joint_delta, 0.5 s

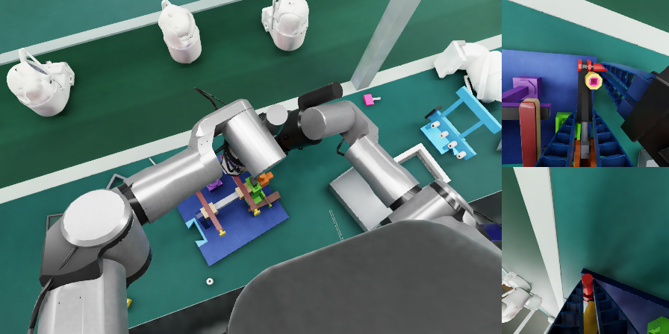R joints -36 -24 16 -64 -58 57 -15, 487 -90 34, 34 53 -78, -85 -18 -49, 12. L joints -81 14 -76 -67 63 72 -2, 422 -65 94, 23 -3 -97, 30 -95 10, 20. Camera 144 23 878, 31 -11 -94, -33 -95 0

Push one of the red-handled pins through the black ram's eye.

R508509503487509492508488 L500500500500500500500480
